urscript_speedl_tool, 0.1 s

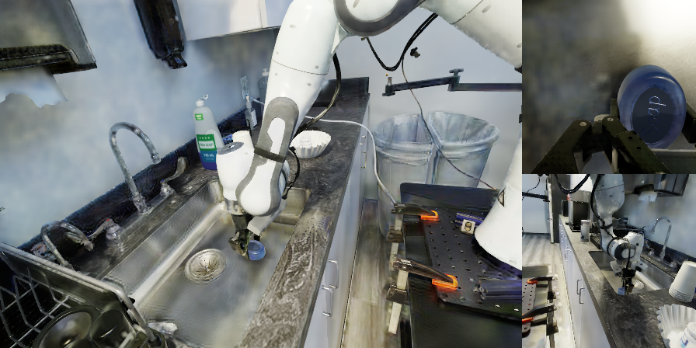R -108 569 575, 1 100 0, -60 0 -80, 56. Camera 430, -7 47 88, 99 14 0

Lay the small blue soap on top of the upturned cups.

speedl(in_tool([0.000, 0.000, 0.000, 0.00, 0.00, 0.00]), a=5)
rq_move(166)
